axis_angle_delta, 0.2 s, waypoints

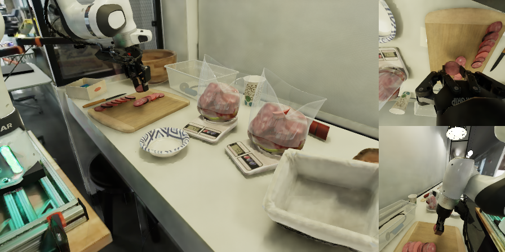R 472 128 113, 19 2 -98, -13 99 0, 50. Camera 1 -667 416, 59 66 -47, 73 -68 -3

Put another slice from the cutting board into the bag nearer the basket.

position: -0.1 0.0 0.0; rotation: 0.41 0.77 0.49 0.3; gripper: 0.9
